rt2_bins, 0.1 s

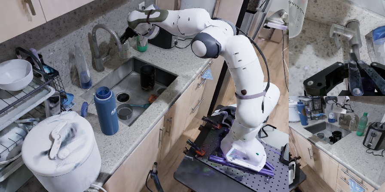R 857 -127 353, 66 26 -71, -36 93 0, 0. Camera 49 772 1095, 39 -58 -71, -83 -56 0

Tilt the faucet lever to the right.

0 133 130 123 130 126 128 255
